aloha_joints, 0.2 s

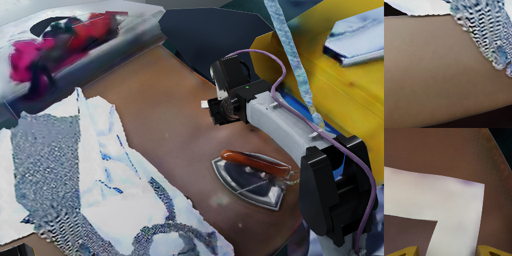R joints 2 128 108 -37 8 7, 559 -231 90, 53 -12 -84, -14 -99 5, 29. L joints 14 77 98 -84 7 12, 272 277 306, 47 -1 -88, 0 -100 1, 93. Camera 76 50 805, 53 -21 -82, -36 -93 0
[0.241, 1.343, 1.716, -1.469, 0.121, 0.209, 1.00, 0.042, 2.243, 1.877, -0.653, 0.146, 0.129, 0.31]

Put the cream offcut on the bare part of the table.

[0.241, 1.343, 1.716, -1.469, 0.121, 0.209, 1.00, 0.041, 2.338, 1.978, -0.528, 0.167, 0.196, 0.00]
